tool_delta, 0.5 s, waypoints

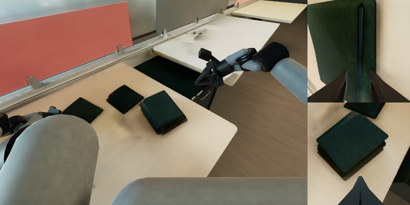R 175 350 468, -69 71 16, 23 0 97, 0. L -421 521 415, 33 78 54, -41 63 -66, 29. Base. Camera 546, -2 70 71, 100 2 0

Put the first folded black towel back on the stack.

R500500500500500500500 L500498469501500501501
